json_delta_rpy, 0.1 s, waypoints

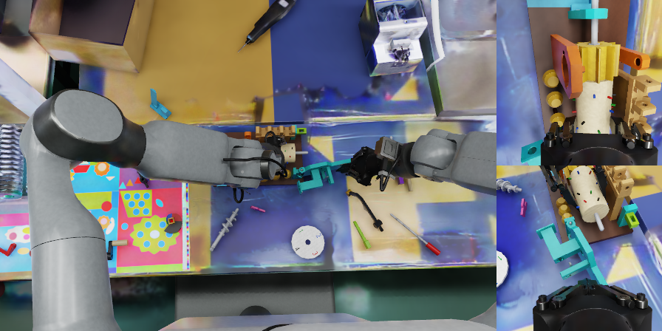R 407 -218 63, 12 45 -88, 97 -26 0, 0. L 458 -79 67, 32 -33 -89, 94 0 34, 50. Camera 136 23 1135, 26 -1 -96, -3 -100 0

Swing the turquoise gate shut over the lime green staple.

{"right": {"position": {"x": -0.4, "y": 0.3, "z": -0.1}, "rotation": {"roll": -0.1, "pitch": 0.1, "yaw": 0.0}}, "left": {"position": {"x": -0.2, "y": 11.5, "z": -0.6}, "rotation": {"roll": -0.1, "pitch": 0.6, "yaw": -0.3}, "grip": 0.09}}
